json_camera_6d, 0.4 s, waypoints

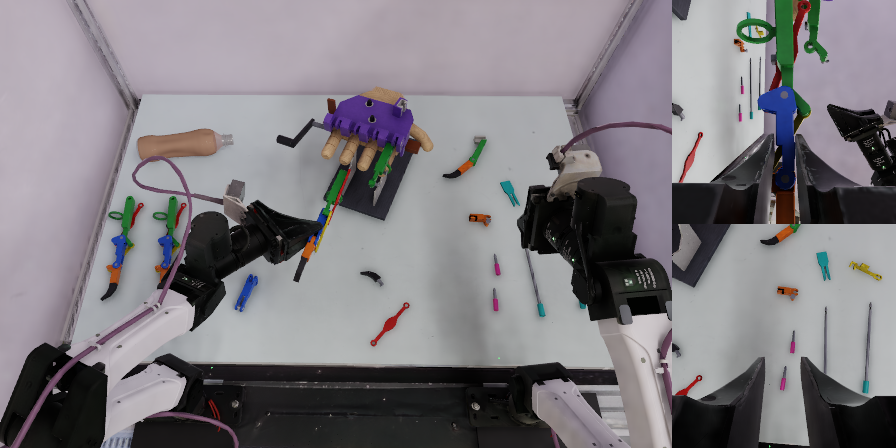R 318 -6 799, -5 -44 90, 100 -7 2, 27. L -43 7 872, 76 -47 46, 16 -54 -82, 14. Camera 958, -1 -51 -86
{"right": {"position": [0.318, -0.006, 0.799], "rotation": [-0.052, -0.895, -0.443, 0.997, -0.069, 0.023], "gripper": 0.027}, "left": {"position": [-0.043, 0.007, 0.872], "rotation": [-0.635, -0.695, 0.337, 0.158, -0.544, -0.824], "gripper": 0.014}}

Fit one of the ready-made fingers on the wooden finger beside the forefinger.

{"right": {"position": [0.317, -0.006, 0.799], "rotation": [-0.041, -0.895, -0.445, 0.998, -0.060, 0.027], "gripper": 0.028}, "left": {"position": [-0.003, -0.028, 0.878], "rotation": [-0.602, -0.689, 0.403, -0.010, -0.499, -0.867], "gripper": 0.000}}
